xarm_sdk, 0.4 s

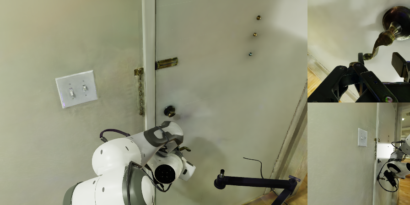R 665 -399 194, 68 -46 -57, 66 5 75, 46. Camera -130 -3 1146, 75 -26 -60, -33 -94 0
arm.set_servo_cartesian([664.9, -398.7, 193.7, 127.0, 19.9, 70.2])
arm.set_gripper_position(471)

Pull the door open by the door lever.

arm.set_servo_cartesian([666.7, -406.0, 195.4, 127.1, 20.6, 69.4])
arm.set_gripper_position(472)
